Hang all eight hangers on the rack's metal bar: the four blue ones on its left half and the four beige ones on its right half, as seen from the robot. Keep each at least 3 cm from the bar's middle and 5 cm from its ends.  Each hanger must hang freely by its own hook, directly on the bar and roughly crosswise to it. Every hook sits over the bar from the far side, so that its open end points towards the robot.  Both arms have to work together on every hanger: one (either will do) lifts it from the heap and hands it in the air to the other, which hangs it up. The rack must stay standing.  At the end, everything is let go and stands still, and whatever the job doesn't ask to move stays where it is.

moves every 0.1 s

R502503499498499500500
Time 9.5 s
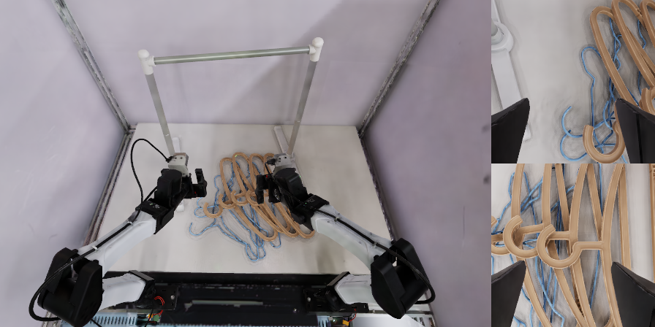C556 R522702363466556575593512533087 L456704370518548586598482490087

R505506498496498499500 L500500499500501500500
R512515495491495498460 L500499496500505501500
R519523493487492497460 L500499492500509503500
R526531490483489496461 L501497486499516504460
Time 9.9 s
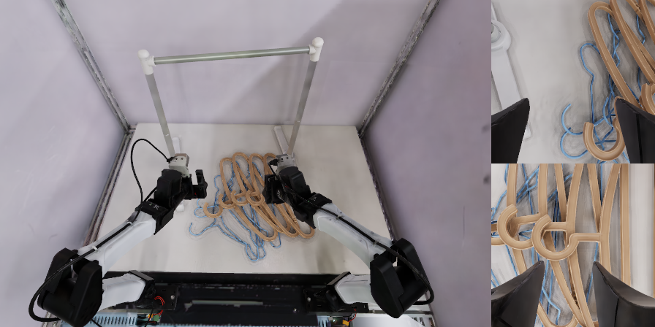C556 R526706362464562570593515535047 L457705369521550584598483486082

R528536486480486495488 L501494482500521506460
R519529485483487496493 L502493485500518505466
R518529483482485496500 L504495482500521506492
R519528483482484497500 L506497480499524506500
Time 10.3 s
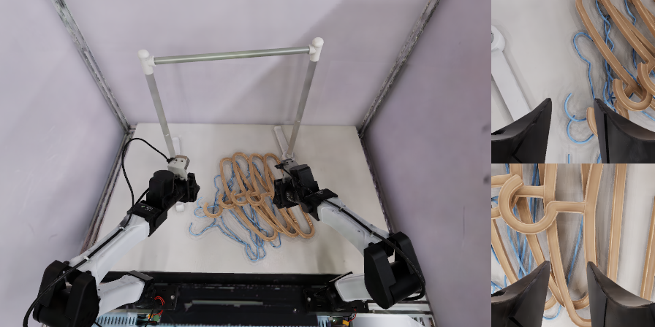C556 R534717358461576553590518540037 L456703365531551580595487471042

R516520488486487498500 L504497482499521505500
R517519490486487498500 L504494481500523506500
R515516489487486499500 L506492479500526506500
R513513493488487499500 L506490476501529507500
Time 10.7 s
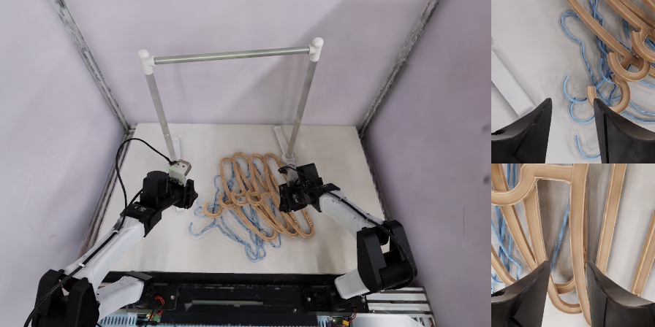C556 R540725355459584536587523545037 L456705359543556571588491454042

R512511493490489499500 L506486476501532507500
R505503495494491500500 L508482476502533506500
R501497497498494501500 L508481476502534506500
R500494500500496502500 L508484473502534506500
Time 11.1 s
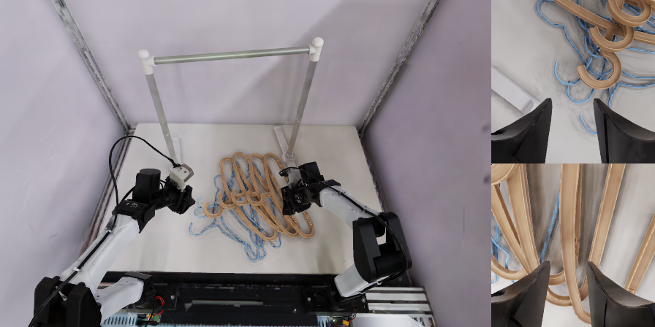C556 R543728353459587527584525548037 L456703353556560557574496433042

R499494502501497502500 L508486471501534506500
R500494502 L507488470500534506500
R500494502 L507489470499534505500
R500494502 L506491470498534505500
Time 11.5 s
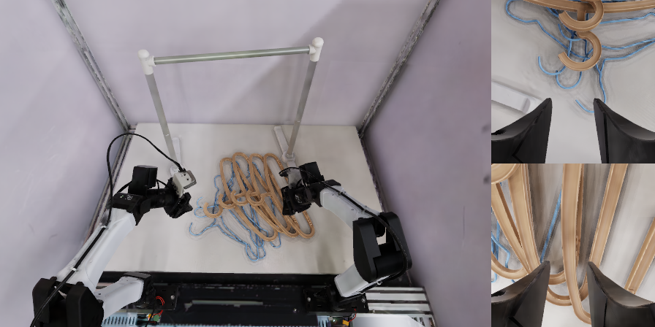C556 R543728353458587527583525549037 L456700346564565540552500415042

R500494502 L505491471498531504500
R500494502 L505491475499526502500
R500494503 L505491477499522501500
R499495503 L505491480499519500500
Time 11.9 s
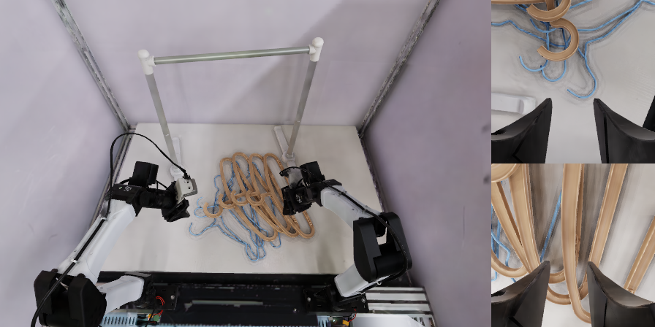C556 R543727353457586527583526550037 L456700341567570524532501405042

R499496502 L505490482499518500500
R499497501 L505490484499516499500
R499498501 L505489484499516499500
R499498501 L506490484498515499500
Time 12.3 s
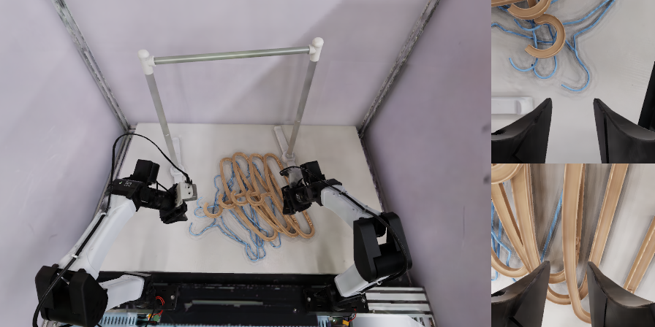C556 R543727353457586527583526550037 L455700338567573514519502402042

R499498501 L506489487498512498500
R499498501 L506490489498509497500
R499498501 L507491491499507496500
R499498501 L507490493499505496500
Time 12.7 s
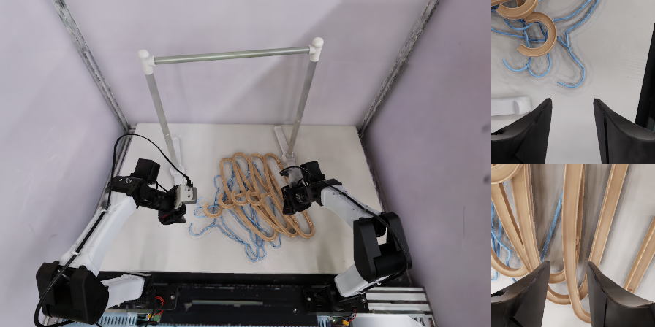C556 R543727353457586527583526550037 L455700336566574510513501401042

R499498501 L508490495499504495500
R500498501 L508490496499503495500
R500498501 L508490496499503495500
L508490496499503495500
L508490496499503495500
L508490496499503495500
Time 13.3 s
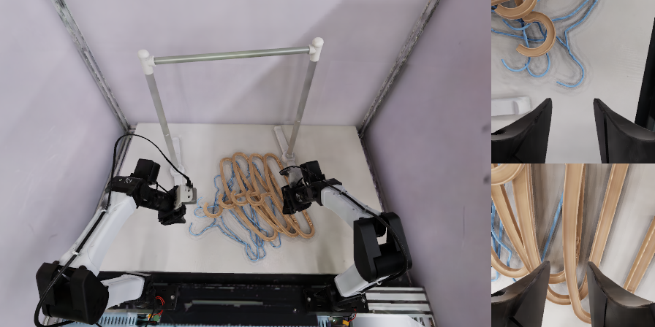C556 R542727353457586527582526550037 L455700335566574509512501401042

L508490496499503495500
L507491497499503496500
L505494497499502497500
L503497498
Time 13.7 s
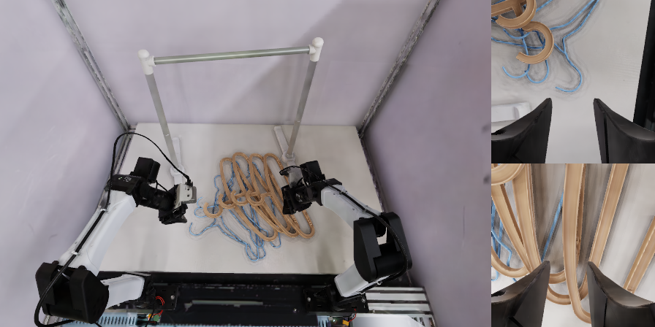C556 R543726353457586527582526550037 L457697335569572508510500401042

L501499498
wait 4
R499501501
R498502502
R495506504
R493510506
R491514507
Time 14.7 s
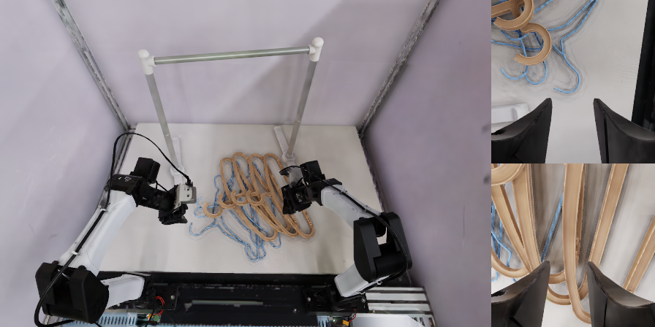C556 R542727354456586527582526550037 L457697334570572507510500400042

R490517508
R490517508
R491514506
R491514506
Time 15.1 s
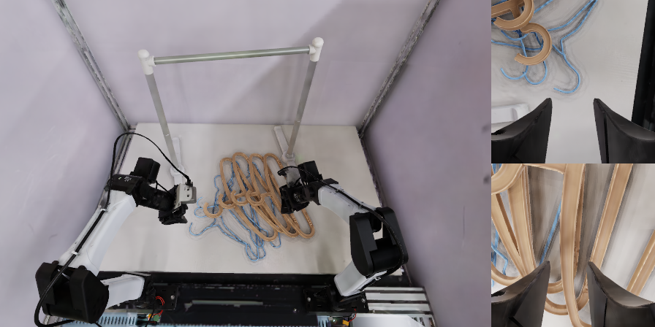C556 R541729355456586527582526551037 L457697334570572507510500400042

R492514505
R492515504
R493515503
R494514503
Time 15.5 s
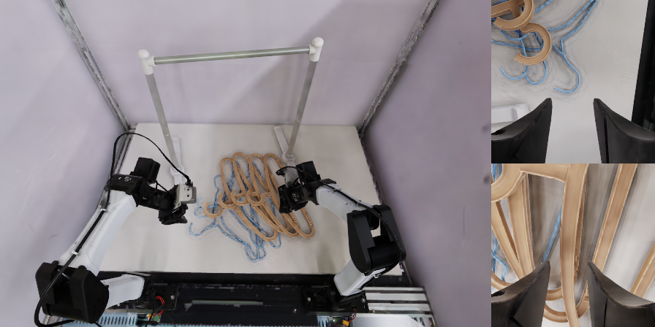C556 R540731356456585528582526552037 L457697334570572507510500400042

R495513502
R496512501
R496511500
R496510500
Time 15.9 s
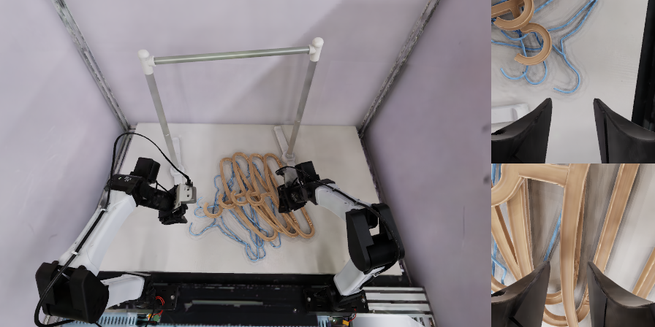C556 R539731357455585528582526552037 L457697334570572507510500400042

R498510499
R499508499
R500508499
R500508499
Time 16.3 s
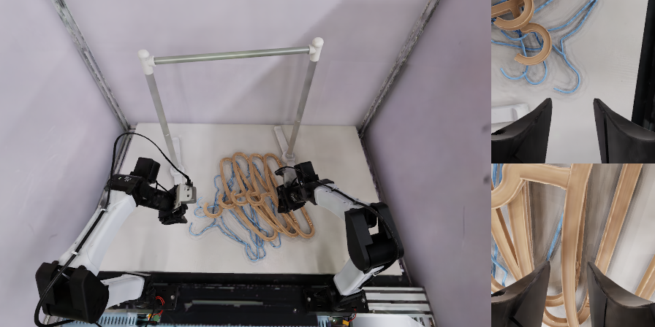C556 R539732357455585528582526552037 L457697334570572507510500400042

R500508499
R500508499
R500508499
R500508498
R500508499
R500507498
R501507498
R500506498
R500506498
R500506498
R501506498
R500506498
R501506498
R500506498
R500506498
R500506498
R500506498
R500507497
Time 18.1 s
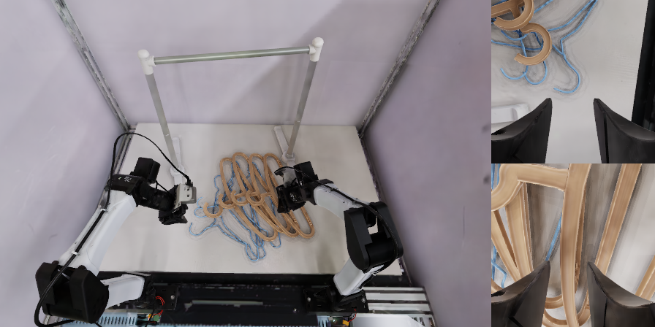C556 R539732357456585528582526551037 L457697334570572507510500400042

R500507497
R500506496500500498500
R500506496
R500506495
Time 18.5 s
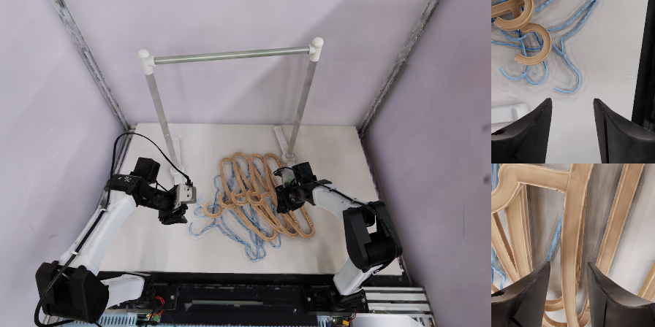C556 R538733357457586528582525551037 L457697334570572507510500400042

R501505495
R502505496
R502505495
R502504496
R502504496
R501504496
R501504496
R501504496
R501504496
R502504496
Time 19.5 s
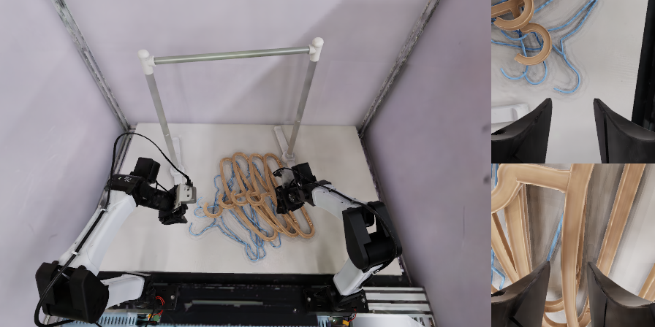C556 R538734357457586528582524551037 L457697334570571507510500400042

R501504496
R501502497
hold
hold
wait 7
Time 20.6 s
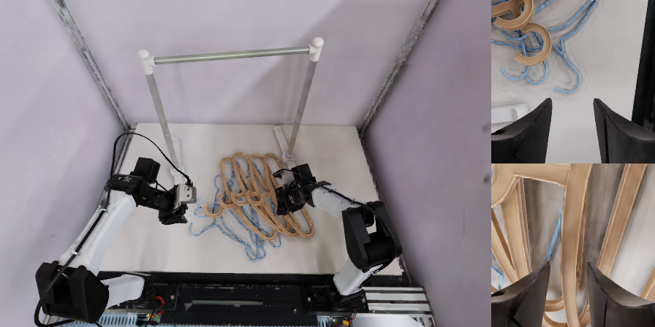C556 R538734356458586528583524551037 L457697334570571507510500400042

R500500500500500499463
R500500500500500499463 L500500500
R500500500500500500476 L501500501
R500499500500500500489 L501500501501501500500
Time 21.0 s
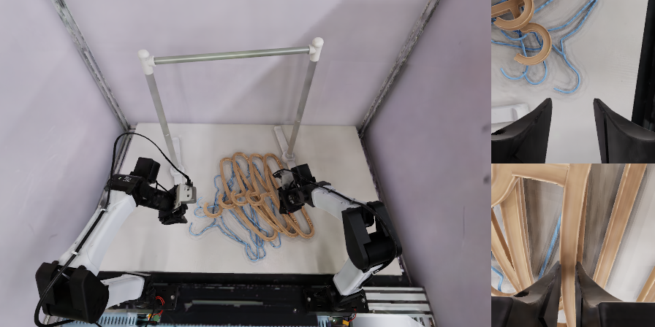C556 R538734356458586528583524551012 L457697335570571507510500400042

R500497500500500500489
R500495500500500500489 L501499501
R500487500
R500478500
R500466499500499500490
R499455498501498500490
R495454493503492499490
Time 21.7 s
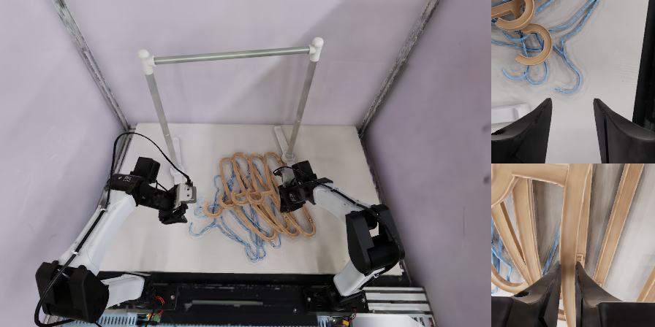C556 R538728355458587527583524551012 L457697335570571507510500400042

R493458487503487498490
R490469477503480497490
R490476472503475496490
R489479469504472496490
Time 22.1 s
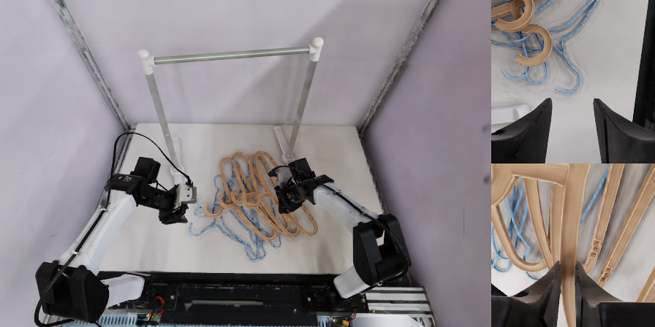C556 R535721350457588522575520563012 L457697335570571507509500400042

R487479468505470497490
R486478468505468498490
R486478468505468498490
R488478469504468498490
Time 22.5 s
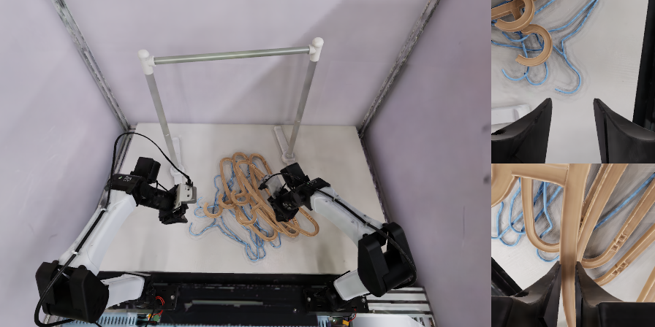C556 R531718340457589513555515582012 L457697335570571507509500400042

R488477469504468499490
R489476471504468499490
R489477470504468499490
R490478470504467499490
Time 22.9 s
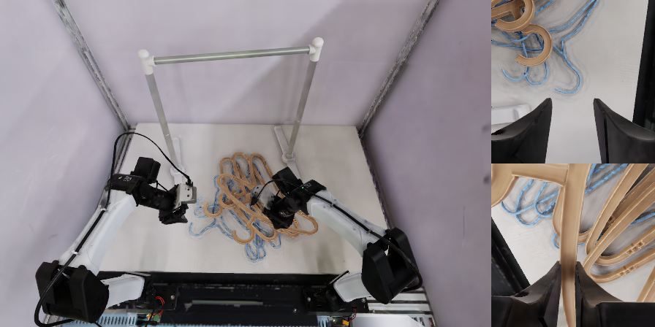C556 R528715332458591503530511595012 L457697335570571507509500400042

R491480470504468498490
R491481471504468498490
R491482472504469499490
R495484481504477500490
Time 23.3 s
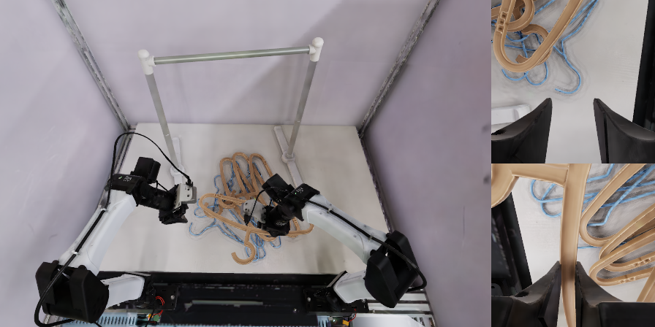C556 R525713324461592494502508600012 L457697335570571507509500400042

R495484485504480501490
R495483488504482502490
R493482488504482502490
R493483489504484502490
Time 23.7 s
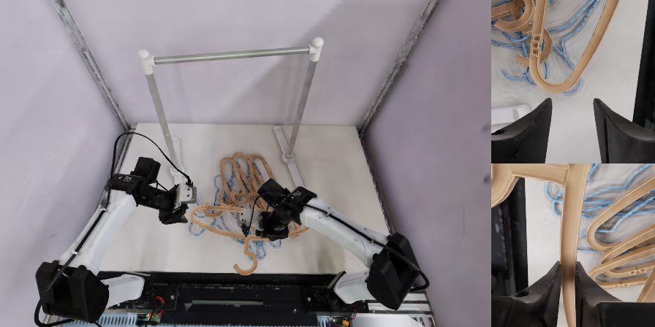C556 R523711320463592490487505599012 L457697335570571507509500400042

R494483492503487503490
R495483493503489503490
R495483494503490504490
R494482493503490504490
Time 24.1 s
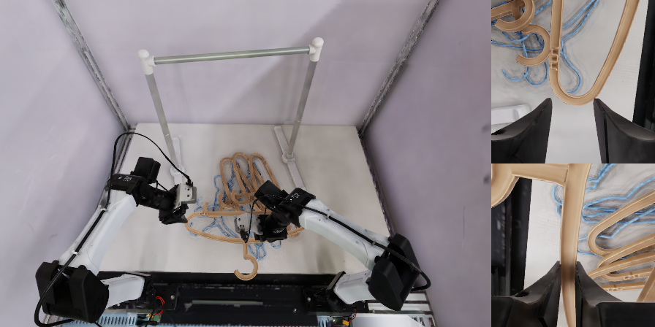C556 R522710318463592489478503598012 L457697335570571507509500400042

R494483494503491504490
R495484495502492504490
R497486497501494503490
R498487497501495503490
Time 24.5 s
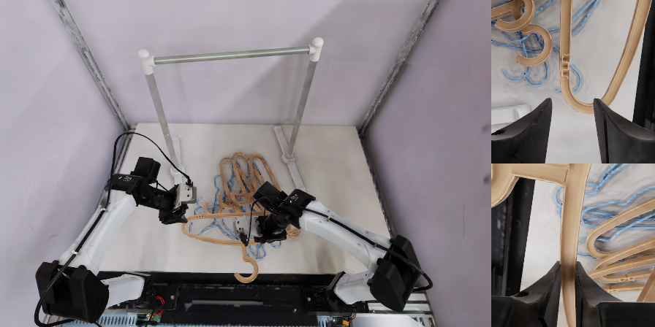C556 R521709318463592489474501597012 L457697335570571507509500400042

R498487498500496503490
R498488497500497503490
R498488497500497503490
R498488497500497503490
R498488497500497503490
R498488497500497503490
R498488497500497503490
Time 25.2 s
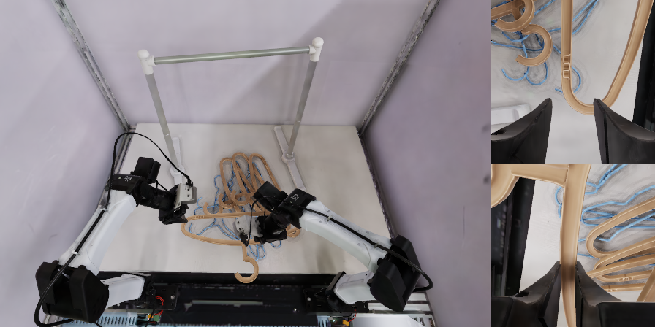C556 R521708318462592489473501596012 L457697335570571507509500400042

R498489497500497503490
R499492497500498502490
R499497498
hold
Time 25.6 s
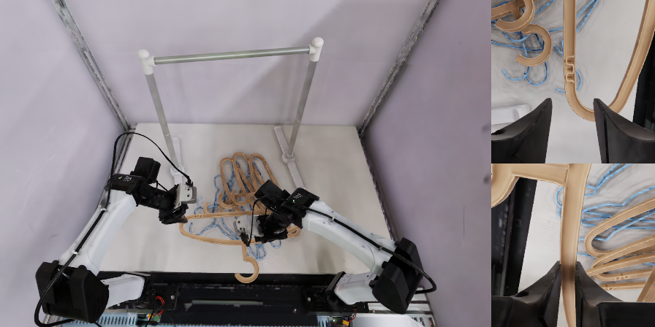C556 R520706317461591489472499596012 L457697335570571507509501400042

hold
hold
L502505501
L503510503500499501500
L510516504
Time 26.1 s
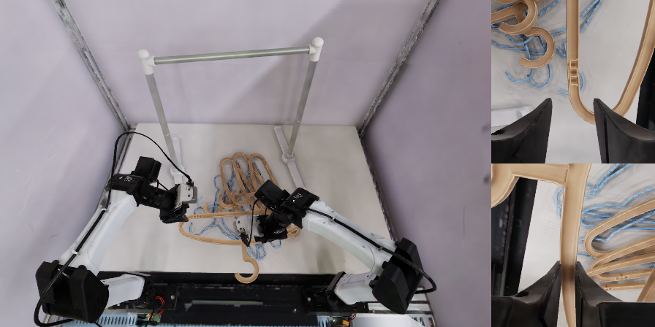C556 R520705317460591489471499596012 L458697336570571508508503400042

L515523503498498501500
L519530501496498502500
L519532502496497502500
L515529503497495503500
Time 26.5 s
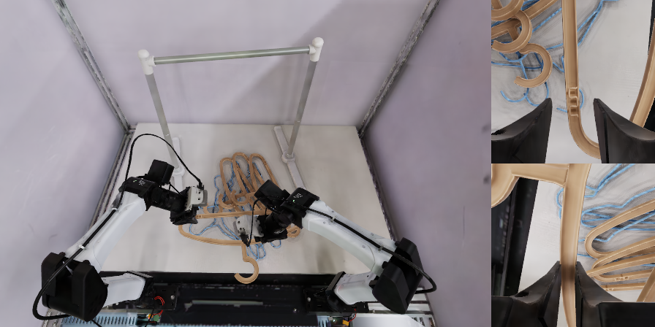C556 R520705317460591489471500596012 L466702336571570505505502400042

L511526504498494503500
L505520504498494503500
L501517503498495503500
L497514502498495503460
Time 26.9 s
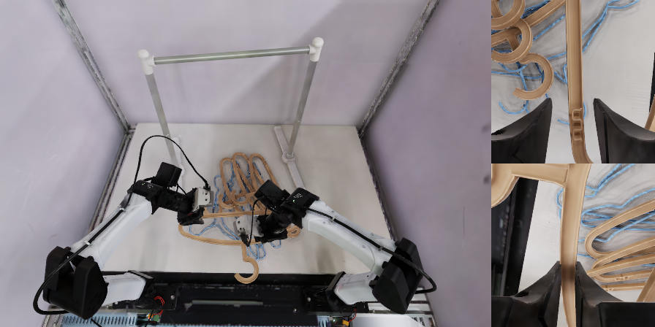C556 R520705317460591489471500596012 L469705337572570506506502400035

L495514499497496504460
L494513497497496504472
R501501499 L494512499498496504488
R501501499499499500525 L494512499498496504488
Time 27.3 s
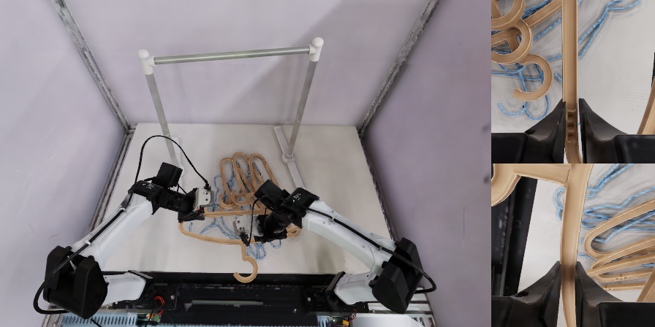C556 R520705318460591489472499596013 L470705337572569506506502400012

R501501499499499500525 L494512498498496504488
R501501499499499500523 L494512498498497504490
R502500500 L494512497497497503490
R505493501 L494511497497497503490
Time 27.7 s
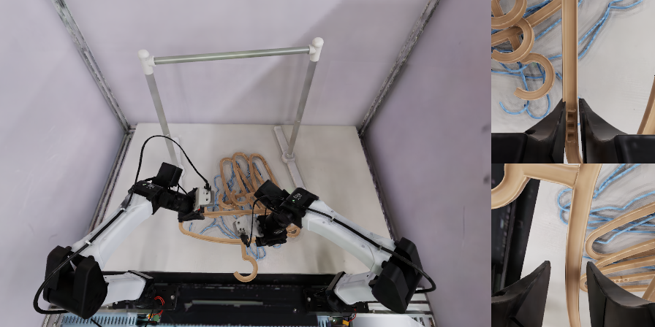C556 R520705317460591487470500595036 L469706337571570507507502400012

R508487503 L495511496497497503490
R515476501500503500500 L495511496497497503490
R523469498500505501500 L495510497497497503490
R533468491500510503493 L497509498495495501490
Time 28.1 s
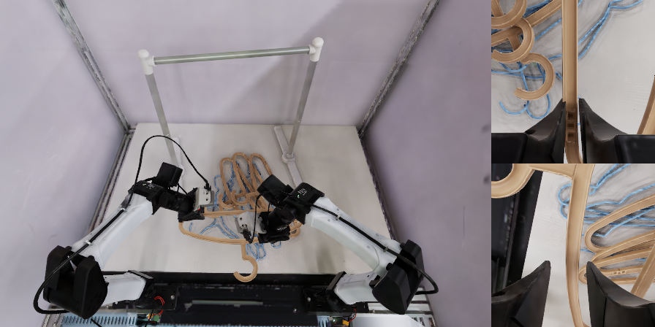C556 R522699318459590488471499596036 L469706337571570506507502400012

R538467483500513505493 L499507500494493499490
R532475483500511505495 L499506500494493499490
R532484479498514505500 L504502503491489495490
R533493478496518505500 L508499506488485492490
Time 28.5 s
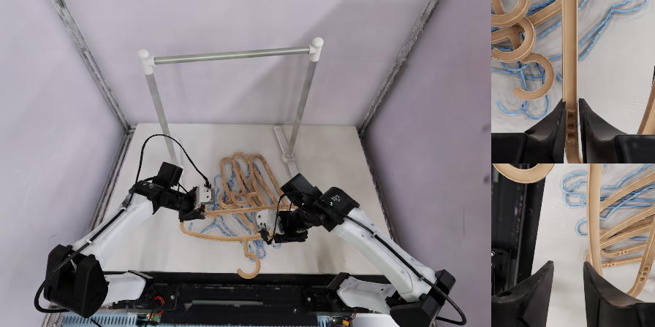C556 R530689314451587496480493598030 L470706338572569508512498401012

R534499479495521505500 L512495509484481488490
R533499480495521506500 L516491511483479485490
R526503486495519506500 L518488513482478483490
R521508490494518505500 L518487514482478482490
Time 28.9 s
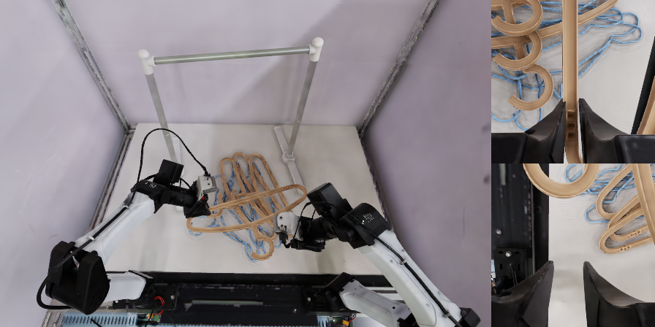C556 R540686309444583505497492600030 L475703341577562512528484405012

R515511495493517504500 L519486515481478482490
R511512497494516504500 L519487515481478482490
R508512501494516504500 L519486516481477482490
R506513504495515505500 L520485517481477482490
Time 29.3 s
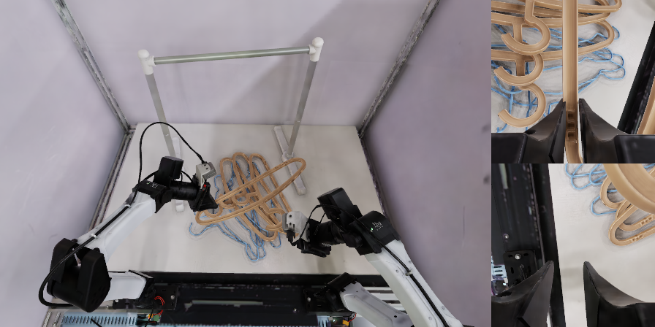C556 R543688307442581509510496599030 L480698346583552520542464417012

R502512509496515505500 L521483519481477482490
R500513513497515505500 L522481520482478482490
R497513515497514505500 L524481521482478482490
R497513518498515505500 L523480524483477483490
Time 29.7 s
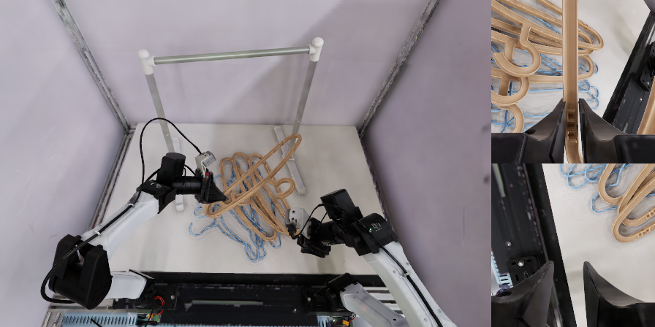C556 R544691309441580512521501598030 L487692350587543526548444433012

R495513520498515505500 L523479527483476484490
R494514521498515505500 L523477530483475484490
R493515523498515505500 L524473533484474483490
R493515525498515505500 L525467537485473483490
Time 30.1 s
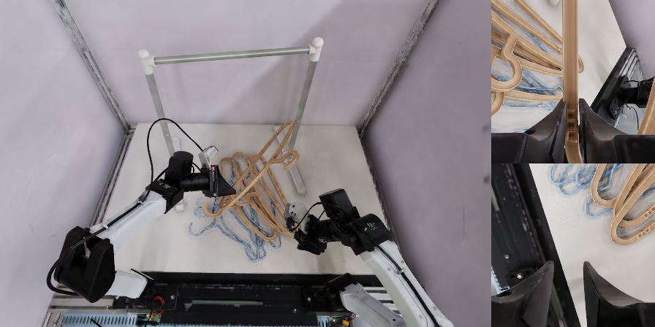C556 R542694312440578516530503595030 L495690354586539533551427455012

R493516527498515504500 L526461541487473482490
R492518528497516504500 L526458543488473481490
R492519529497516504500 L525459543488473481490
R492519531498517504500 L525460542487473481490
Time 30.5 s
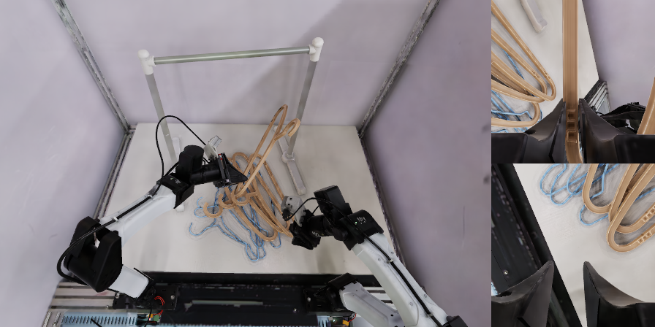C556 R540699317439577518539509592030 L504682362583534544547415477012

R492519533498518503500 L525460543487473481490
R492520535499518503500 L524459543488473480490
R492522537499519503500 L523459543488472479490
R492523538499519503500 L522460543488472479490
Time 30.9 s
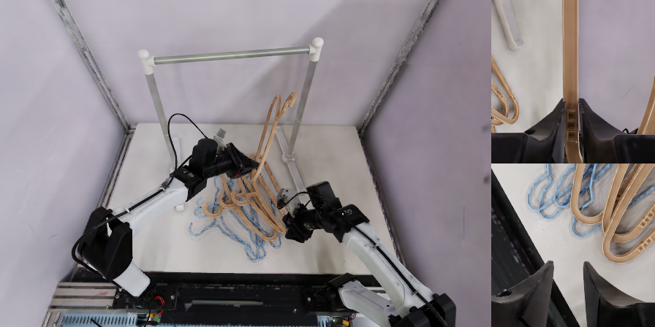C556 R536705324440577520549515586030 L514675371578531554537407500012

R492524541499520503500 L521459542489473478490
R491525543498521503500 L519458542489473478490
R491527545498523503500 L516458541490473477490
R491528547498525504500 L514457540490473477490
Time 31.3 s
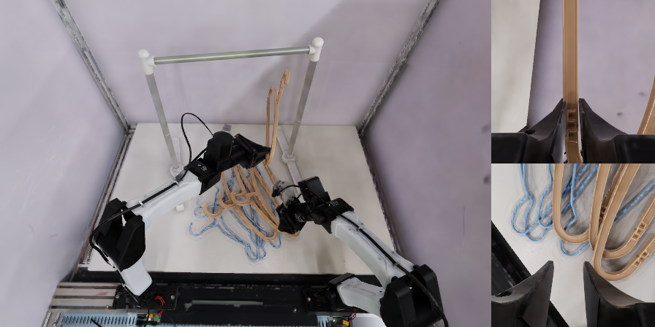C556 R533713333442578524560521577030 L524666379572526564520404518012

R495520537500520503500 L506467531493479482490
R495520538500521504500 L501469526494481486490
R494520541500522504500 L497469522494483488490
R495519538500520504500 L497471520496485490490
